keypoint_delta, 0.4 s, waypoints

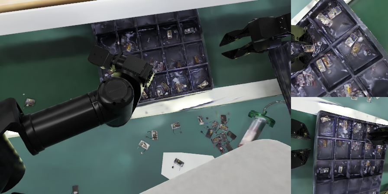R 241 708 411, -52 84 17, -25 -34 91, 20. L -15 799 331, 5 96 26, 44 -26 86, 15. Camera 861, 0 94 34, 100 0 0

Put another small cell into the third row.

R500500500499499504501502495 L498475490497503494502499504
